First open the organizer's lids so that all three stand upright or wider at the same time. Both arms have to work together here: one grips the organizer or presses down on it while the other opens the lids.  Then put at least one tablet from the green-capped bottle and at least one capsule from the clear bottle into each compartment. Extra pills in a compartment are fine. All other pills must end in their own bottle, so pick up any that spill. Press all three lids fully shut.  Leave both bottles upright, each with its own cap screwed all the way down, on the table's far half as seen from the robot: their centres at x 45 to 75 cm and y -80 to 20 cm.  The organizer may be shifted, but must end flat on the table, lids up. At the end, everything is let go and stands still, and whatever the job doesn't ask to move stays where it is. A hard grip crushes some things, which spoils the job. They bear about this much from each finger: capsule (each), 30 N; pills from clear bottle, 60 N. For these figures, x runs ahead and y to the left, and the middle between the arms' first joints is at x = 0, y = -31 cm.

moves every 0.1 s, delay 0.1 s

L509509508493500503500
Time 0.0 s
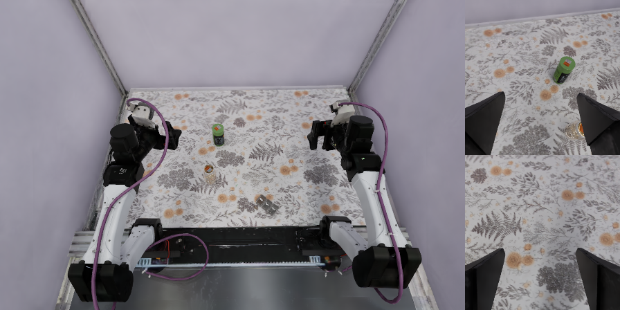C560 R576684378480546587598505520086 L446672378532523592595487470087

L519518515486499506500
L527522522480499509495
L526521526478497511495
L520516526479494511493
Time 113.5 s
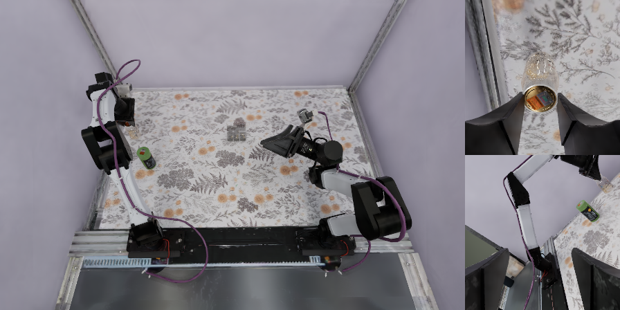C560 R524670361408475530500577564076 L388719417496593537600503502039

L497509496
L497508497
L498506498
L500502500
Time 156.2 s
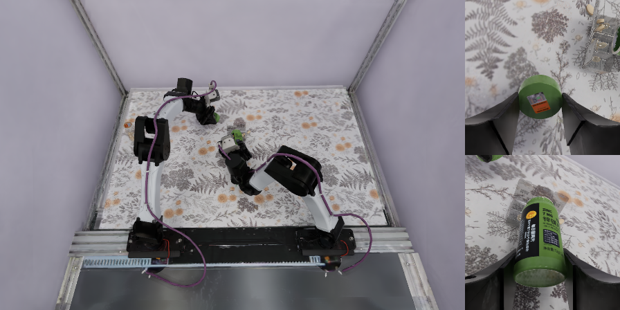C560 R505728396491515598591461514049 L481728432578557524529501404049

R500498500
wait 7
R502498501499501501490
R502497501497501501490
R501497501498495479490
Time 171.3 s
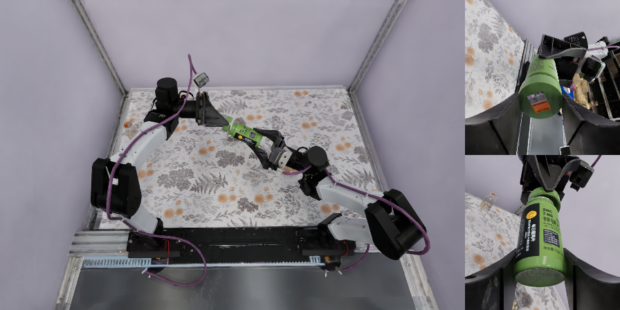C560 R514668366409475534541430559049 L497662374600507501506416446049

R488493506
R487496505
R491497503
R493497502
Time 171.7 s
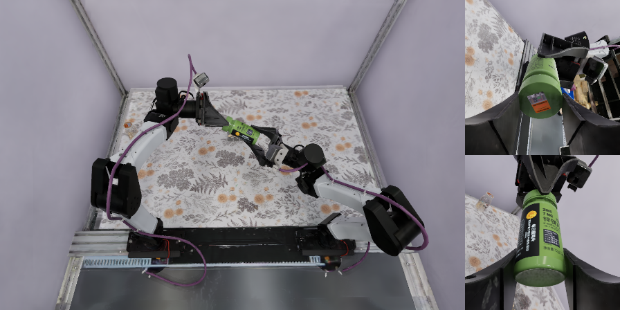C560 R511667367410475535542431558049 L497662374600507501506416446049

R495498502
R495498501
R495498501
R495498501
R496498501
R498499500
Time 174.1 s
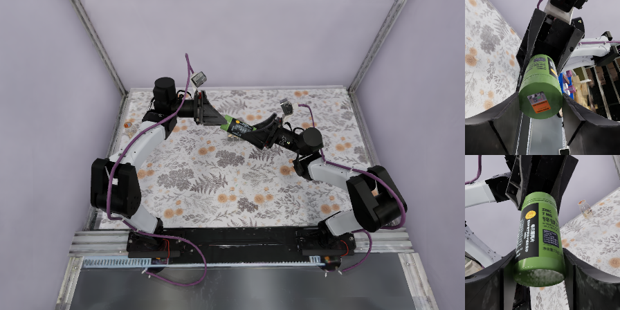C560 R508667369409474532509564577049 L496662376600507503508416447049

R501497495480494507490 L504501495
R504498494488497505490 L504500496504502499490
R506499494491498504490 L504500496506503499490
R508500493493498503490 L504500496507503499490
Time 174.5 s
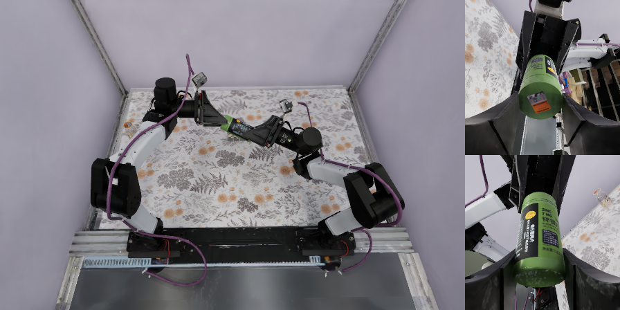C560 R508667368409474532502575566049 L496662376600508504509413451049

R510500492495499502490 L503500496507503499490
R512501491496500502490 L502500496507503499490
R511502490496500502490 L500500497506503499490
R509502492496500502490 L498500498505502499490
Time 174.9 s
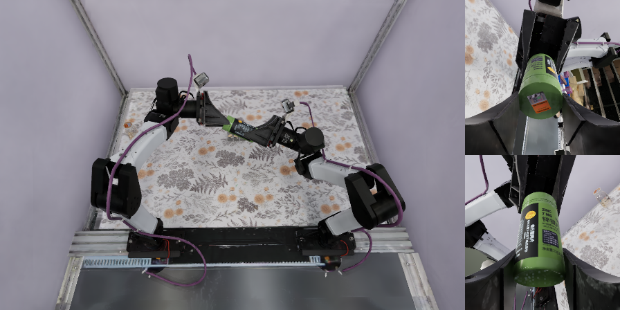C560 R510667368409474531502573568049 L498662375600508503508414449049

R507502493494500502490 L496500499503501499490
R506502494493500503490 L495500500
R506501494493500503490 L495500500
R506501494492500503490 L495499501
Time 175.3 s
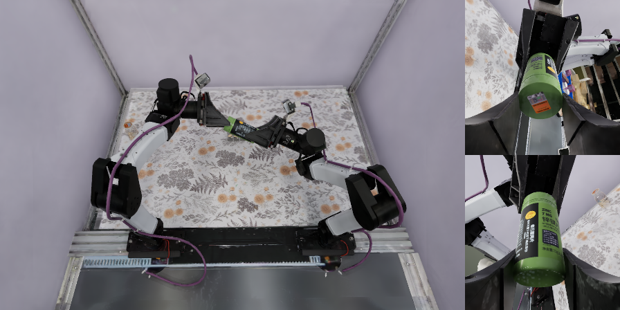C560 R510667367408474531503572569049 L498662374600507502507416447049

R506500494493500503490 L496499501
R505500495493500503490 L496498501
R504500497493500503490 L496498502
R502500498494500503490 L496498504
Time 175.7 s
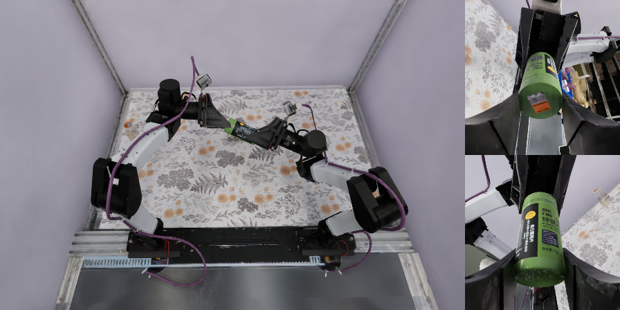C560 R511667366408474531502573568049 L499663373600507499505416446049

R502501500496500502490 L496498505
R502501501 L496498506
R502501501 L496499506500497500490
R502502502 L496499507500496500490
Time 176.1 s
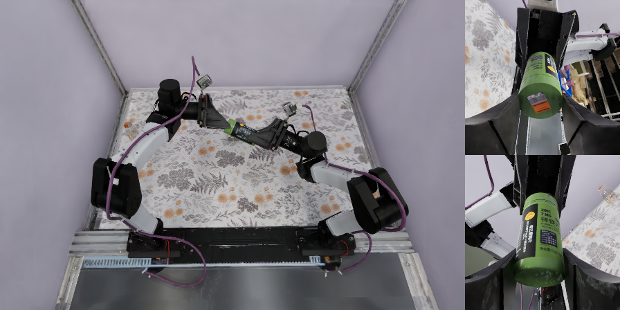C560 R511666365409473531500577564049 L499663372600507497504416445049

R502502502 L497499507499496501490
R501502502 L497499507499496501490
R501502502 L497499506498496501490
R501502502 L497499506498496501490
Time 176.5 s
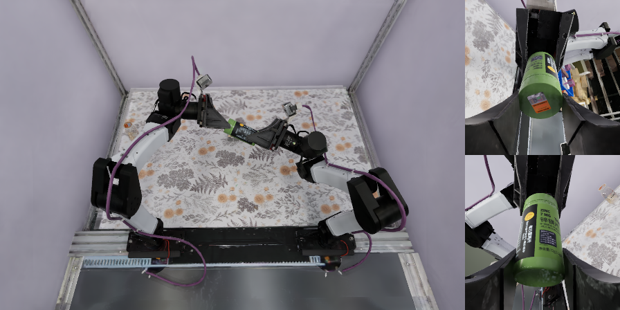C560 R511666365409473532499577564049 L499662372600506497504417444049

R501502502 L497499507498496501490
R501502501501501499528 L497499506498496501490
R501502502501501499528 L497499506498496501490
R501502502501501499526 L497499506498496501490
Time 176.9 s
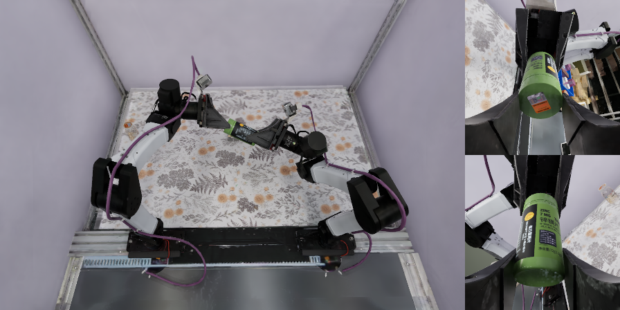C560 R511666365409473532499578563061 L498662373600506498504418443049

R499501501504501498500 L503499501495498501490
R498502500504500498500 L509499496493500501490
R498502500504500498500 L508499496493500501490
R498501500503500498500 L506499497494500501490
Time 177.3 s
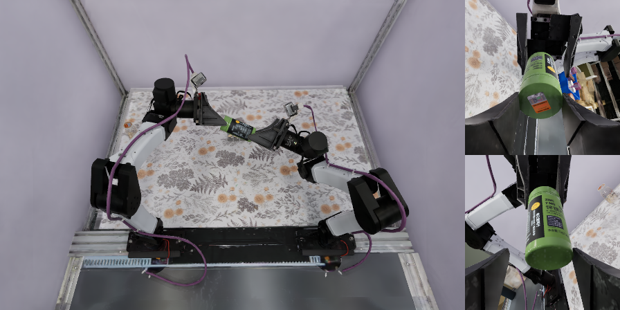C560 R512667366409473533499578562076 L496663375600506501506419441049

R507504496503500498500 L504499498495500501490
R516506493 L502498500497500500490
R529510487 L501498500
R537512483
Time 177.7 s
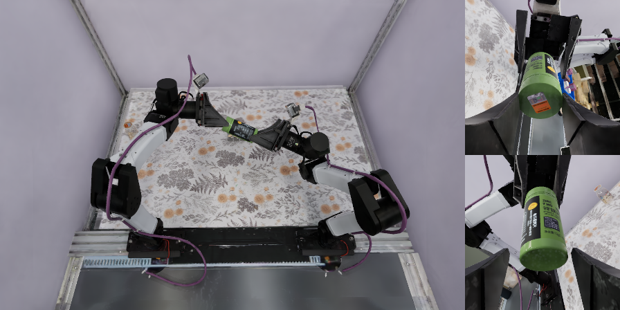C560 R515668365410474534502577564076 L497663374600507501507416446049

R534510481500497500500 L487502508503499506490
R527507481500495501500 L474506515505497513490
R515503483499494501500 L474508515505498514490
R507501487499495501500 L467527519502497518490
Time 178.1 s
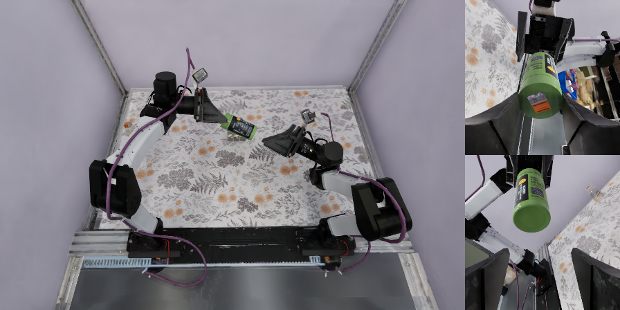C560 R526671363410474536504576565076 L495657376599511503511420441049

R501501490498495500500 L464548518496497523490
R500501493498496500500 L470548513494498520490
R500501495498497500500 L466546511495497521490
R501502497497498500500 L464541508497498522490
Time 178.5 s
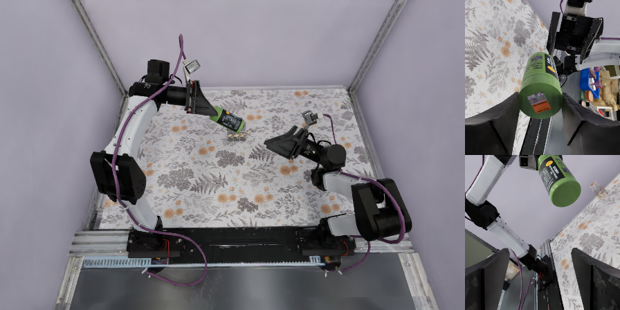C560 R527671361409473533502575566076 L486662384595529509528426439049

R501502498 L470530508499499517490
R501502499 L467532512500499518490
L464536512499499520490
L471530511499500516490
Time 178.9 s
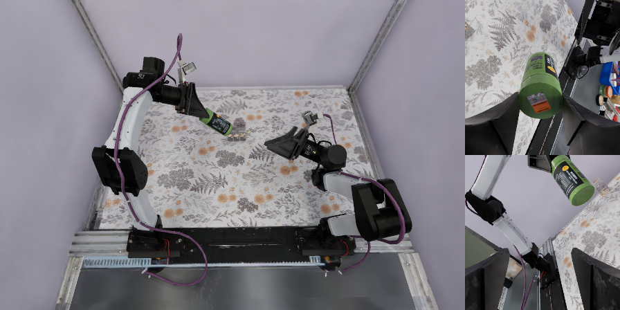C560 R527671360409474532501576565076 L478667387588546514544434439049

L468532515499499518490
L465534515499498520490
L471529513499499516490
L467531515499498518490
